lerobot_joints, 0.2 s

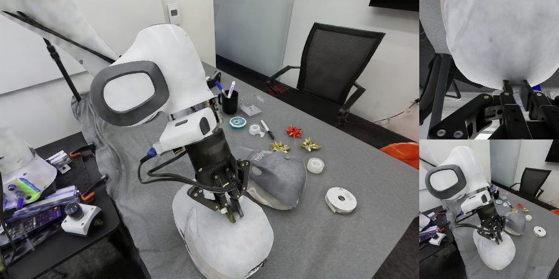R joints -23 22 -30 -117 -35 160 71, 402 -565 243, -1 -55 -83, 100 -2 0, 16. Camera 265 -715 617, 40 63 -67, 81 -58 -6
{"j1.pos": -23.4, "j2.pos": 21.7, "j3.pos": -30.2, "j4.pos": -117.4, "j5.pos": -34.9, "j6.pos": 160.0, "j7.pos": 70.8, "grip.pos": 19}

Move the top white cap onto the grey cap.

{"j1.pos": -23.2, "j2.pos": 18.9, "j3.pos": -30.1, "j4.pos": -117.1, "j5.pos": -34.2, "j6.pos": 157.5, "j7.pos": 69.0, "grip.pos": 0}
